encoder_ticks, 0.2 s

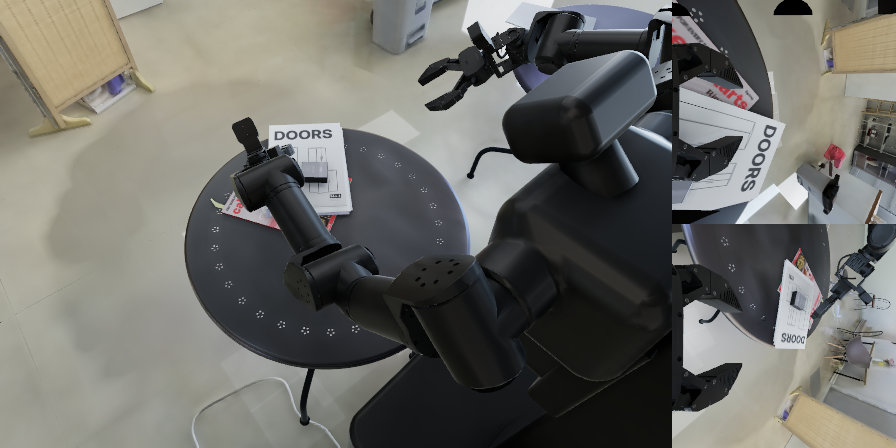R joints -41 -78 61 -87 -51 -1 39, 536 -352 135, 51 60 -62, 82 -55 14, 79. L joints -45 1 -13 -55 11 49 -14, 703 45 47, 62 -40 -68, -35 -91 22, 75. Camera -59 484 981, 43 -38 -82, -66 -75 0
1584,1157,2740,1058,1471,2038,2493,79,1532,2055,1903,1420,2178,2608,1888,75

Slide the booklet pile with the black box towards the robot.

1584,1158,2740,1058,1470,2038,2494,80,1504,2054,1872,1486,2225,2567,1917,76
